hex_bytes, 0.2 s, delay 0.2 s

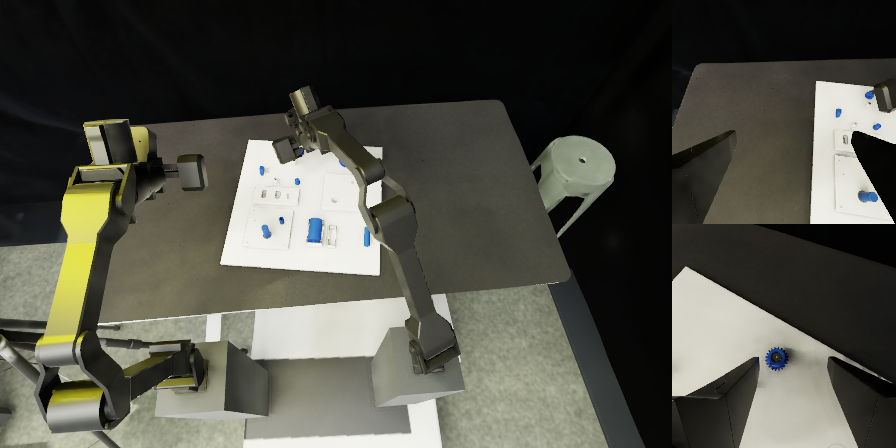R -85 810 671, -26 82 52, 89 -1 45, 50. L -330 600 443, -5 66 75, 100 1 6, 86. Camera 865, 0 88 47, 100 0 0

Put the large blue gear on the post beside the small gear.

7EB84F7DF7EE7EF8276C8800800800800800800000
